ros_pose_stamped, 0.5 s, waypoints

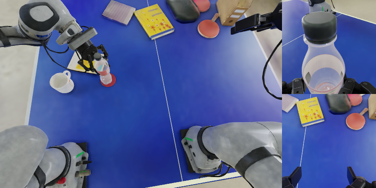R 344 -386 394, 47 -2 -88, 2 -100 3, 90. L 385 124 138, -62 -51 -60, -64 77 1, 62. Camera 57 19 706, 31 -10 -95, -13 -99 7
right_pose: {position: {x: 0.3443, y: -0.3862, z: 0.3942}, orientation: {x: 0.969, y: 0.012, z: 0.245, w: 0.013}}
right_gripper: {position: 0.0896}
left_pose: {position: {x: 0.3850, y: 0.1236, z: 0.1382}, orientation: {x: 0.307, y: -0.839, z: 0.148, w: 0.424}}
left_gripper: {position: 0.0622}

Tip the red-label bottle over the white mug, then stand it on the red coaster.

left_pose: {position: {x: 0.3850, y: 0.1152, z: 0.1332}, orientation: {x: 0.303, y: -0.834, z: 0.156, w: 0.434}}
left_gripper: {position: 0.0220}
